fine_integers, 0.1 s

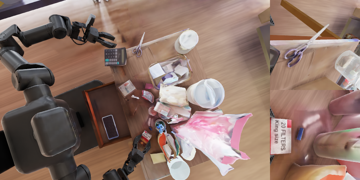R 334 -283 20, 57 35 -74, 53 -85 0, 58. L 388 374 73, 72 -43 -54, -10 -84 53, 63. Camera 380 -4 1177, 1 4 -100, 93 -38 0
33412,-28348,2007,-26564,-7563,-10278,5771,38828,37434,7333,23557,1735,10546,6281

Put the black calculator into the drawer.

33412,-28348,2007,-26564,-7563,-10278,4276,36134,40660,6218,21510,4229,10861,6228
